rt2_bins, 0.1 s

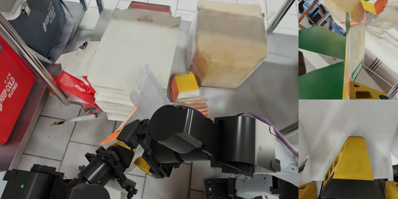R 65 24 406, 8 75 -65, -53 -52 -67, 61. L 92 33 370, 73 -58 -35, 22 70 -68, 2. Camera -34 -18 875, 43 0 -90, -1 -100 0

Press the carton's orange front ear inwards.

0 128 128 128 128 128 128 80 128 128 128 128 128 128 255
